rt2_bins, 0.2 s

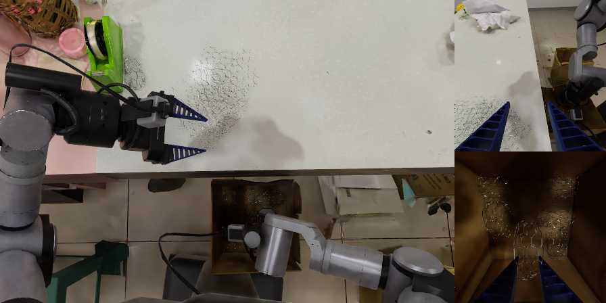R 180 -108 -234, 7 5 -100, 99 13 7, 30. L 344 69 170, 7 -91 -42, -100 -7 0, 57. Camera 213 12 804, 16 1 -99, 11 -99 1

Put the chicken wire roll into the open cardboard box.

0 128 128 106 129 127 128 197 128 128 128 128 128 128 112
